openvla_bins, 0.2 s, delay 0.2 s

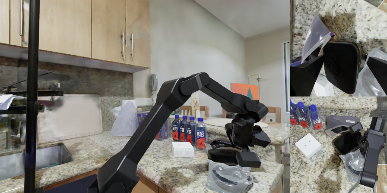R 375 235 567, 22 84 49, -19 53 -82, 86. Camera 294, -2 -100 2

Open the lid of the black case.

129 124 132 128 128 128 255
